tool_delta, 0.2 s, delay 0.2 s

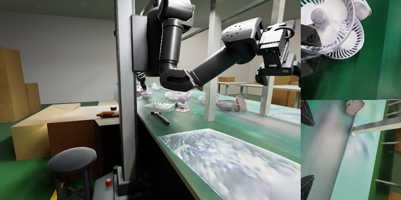R 526 54 581, 64 58 50, 62 0 -79, 92. L -64 163 1541, 21 86 46, 55 28 -78, 14. Camera 264, 0 18 98, 100 1 0

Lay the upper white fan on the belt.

L512491477501500500486
